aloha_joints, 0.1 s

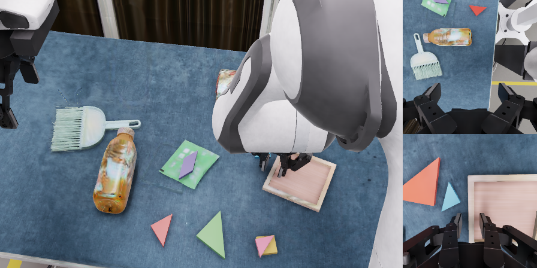R joints 21 19 -6 -143 7 161 -19, 450 -140 21, -1 0 -100, -30 -95 0, 28. L joints 1 -40 0 -154 -1 112 44, 321 254 296, -4 -2 -100, -100 -5 4, 85. Camera -90 -79 820, 60 10 -80, 16 -99 0
[0.014, -0.701, 0.007, -2.695, -0.015, 1.950, 0.766, 1.00, 0.363, 0.327, -0.107, -2.498, 0.124, 2.815, -0.337, 0.33]

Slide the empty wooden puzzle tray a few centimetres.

[0.014, -0.701, 0.007, -2.695, -0.015, 1.950, 0.766, 1.00, 0.362, 0.334, -0.107, -2.497, 0.123, 2.820, -0.337, 0.29]
